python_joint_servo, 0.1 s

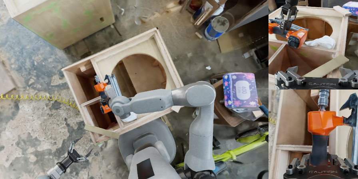R joints -137 -67 96 102 166 -4 44, 492 84 827, 30 34 -89, 4 -94 -35, 42. L joints 57 31 19 -114 -66 -36 42, 285 281 878, 24 -78 -58, -97 -25 -6, 94. Camera 419 -96 1807, 4 -2 -100, -43 -90 0
right.servo_j([-2.391, -1.166, 1.679, 1.772, 2.897, -0.062, 0.776])
right.gripper.move(0.042)
left.servo_j([0.994, 0.539, 0.327, -1.993, -1.143, -0.622, 0.728])
left.gripper.move(0.094)

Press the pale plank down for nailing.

right.servo_j([-2.549, -1.359, 1.903, 1.505, 2.904, -0.214, 1.039])
right.gripper.move(0.000)
left.servo_j([0.957, 0.595, 0.443, -1.907, -1.270, -0.680, 0.817])
left.gripper.move(0.100)
